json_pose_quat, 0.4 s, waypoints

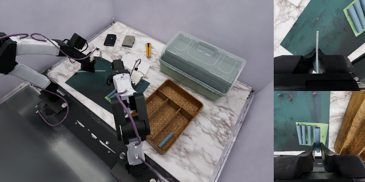R 245 -33 75, 38 6 -93, -1 -100 -6, 17. L 269 248 64, 46 -41 -79, -68 -74 -1, 6. Camera -58 -349 831, 41 32 -85, 62 -79 0
{"right": {"position": [0.245, -0.033, 0.075], "rotation": [0.031, -0.981, 0.010, -0.191], "gripper": 0.017}, "left": {"position": [0.269, 0.248, 0.064], "rotation": [0.113, 0.880, -0.346, 0.305], "gripper": 0.006}}

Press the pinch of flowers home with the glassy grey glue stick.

{"right": {"position": [0.239, -0.041, 0.063], "rotation": [-0.007, -0.985, 0.040, -0.169], "gripper": 0.010}, "left": {"position": [0.279, 0.252, 0.064], "rotation": [0.124, 0.873, -0.315, 0.351], "gripper": 0.000}}
